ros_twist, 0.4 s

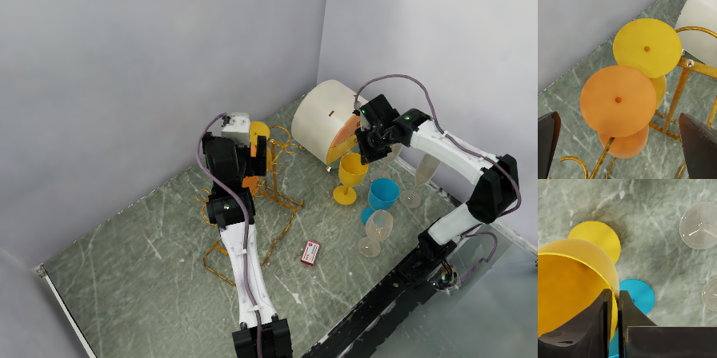R 305 -323 189, 47 -12 -87, -30 -95 -4, 4. L 442 28 392, 68 -69 -26, -71 -70 -1, 87. Camera -65 369 1153, 43 -37 -82, -65 -76 0

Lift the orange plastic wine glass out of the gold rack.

right_twist: {linear: {x: 0.000, y: 0.001, z: 0.002}, angular: {x: 0.01, y: 0.00, z: 0.00}}
right_gripper: {position: 0.000}
left_twist: {linear: {x: 0.001, y: 0.000, z: -0.001}, angular: {x: 0.00, y: 0.00, z: 0.00}}
left_gripper: {position: 0.087}
